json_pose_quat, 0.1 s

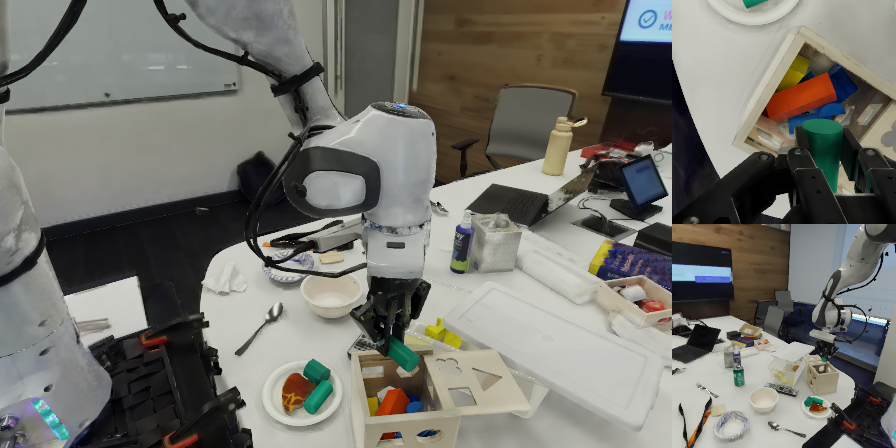R 443 -161 218, 1 -1 -100, 100 10 1, 27. Camera 137 -514 651, 46 76 -45, 86 -51 0
{"arm": {"position": [0.443, -0.161, 0.218], "rotation": [0.010, 0.671, 0.741, -0.001], "gripper": 0.027}}

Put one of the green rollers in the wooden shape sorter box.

{"arm": {"position": [0.463, -0.178, 0.210], "rotation": [0.002, 0.674, 0.739, 0.002], "gripper": 0.000}}
